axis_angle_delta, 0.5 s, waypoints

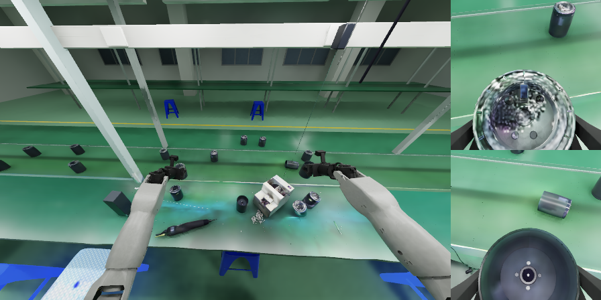R 688 -447 236, 77 11 -63, 14 -99 -1, 69. L 718 350 183, 79 -18 -58, -22 -98 0, 69. Base. Camera 156 58 789, 79 0 -62, 0 -100 0

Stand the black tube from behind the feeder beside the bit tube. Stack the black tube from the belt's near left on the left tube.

right position: -9.8 10.7 1.1; rotation: -0.73 -0.63 -0.26 3.1; gripper: 5.2
left position: -8.1 2.7 -1.7; rotation: 0.40 0.91 -0.11 1.2; gripper: 5.3
base: 0.0 0.0 0.0
